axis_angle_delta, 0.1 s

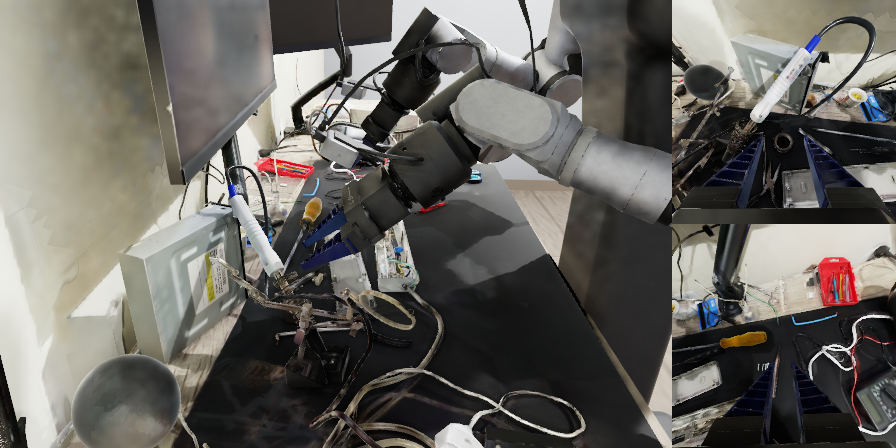R 389 -256 99, 61 -10 -78, -18 -98 -2, 26. L 428 154 99, 82 9 -57, 11 -99 1, 60. Camera 337 750 406, 8 -91 -41, -100 -9 -1

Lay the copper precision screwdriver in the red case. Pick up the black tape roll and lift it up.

right position: -0.9 1.3 -2.4; rotation: 0.06 0.65 -0.76 4.6; gripper: 2.5
left position: -0.3 0.0 -2.7; rotation: 0.44 0.45 0.78 1.2; gripper: 6.0
